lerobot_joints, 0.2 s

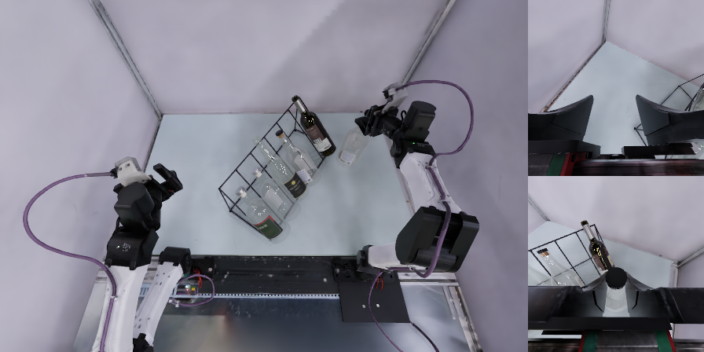R joints -12 83 66 1 -36 -7, 443 -303 280, 89 41 -21, 41 -91 -3, 32. L joints -5 25 42 -33 -23 -20, 217 343 264, 92 30 -25, 36 -90 25, 86. Camera -121 11 856, 51 3 -86, 1 -100 -2
{"right_j1.pos": -12.3, "right_j2.pos": 82.6, "right_j3.pos": 66.4, "right_j4.pos": 0.6, "right_j5.pos": -36.4, "right_j6.pos": -7.0, "right_grip.pos": 37, "left_j1.pos": -4.6, "left_j2.pos": 25.2, "left_j3.pos": 42.4, "left_j4.pos": -33.1, "left_j5.pos": -22.7, "left_j6.pos": -20.2, "left_grip.pos": 100}

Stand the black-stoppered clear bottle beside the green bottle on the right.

{"right_j1.pos": -12.8, "right_j2.pos": 80.7, "right_j3.pos": 61.7, "right_j4.pos": 6.6, "right_j5.pos": -21.3, "right_j6.pos": -3.1, "right_grip.pos": 0, "left_j1.pos": -4.6, "left_j2.pos": 25.2, "left_j3.pos": 42.4, "left_j4.pos": -33.1, "left_j5.pos": -22.7, "left_j6.pos": -20.2, "left_grip.pos": 100}
